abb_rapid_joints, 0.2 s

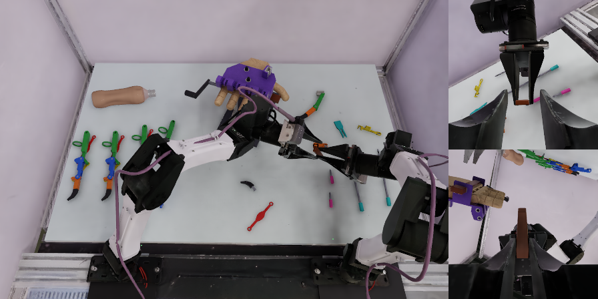R joints -21 85 45 -40 -65 82, 282 -234 163, 40 82 -41, -91 28 -31, 15. L joints -47 122 87 28 59 26, 275 -203 205, -29 -95 -5, -89 29 -34, 37. Camera -174 18 958, 51 2 -86, 2 -100 -1
T_ROB_R: MoveAbsJ [-21.0,84.6,45.2,-40.4,-65.4,81.7], vmax, fine, tool0;
T_ROB_R: g_MoveTo 15.0;
T_ROB_L: MoveAbsJ [-47.4,121.9,86.9,27.8,58.9,25.9], vmax, fine, tool0;
T_ROB_L: g_MoveTo 37.2;

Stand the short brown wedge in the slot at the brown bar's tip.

T_ROB_R: g_MoveTo 0.0;
T_ROB_L: MoveAbsJ [-47.3,123.7,88.5,27.3,58.6,24.4], vmax, fine, tool0;
T_ROB_L: g_MoveTo 37.5;
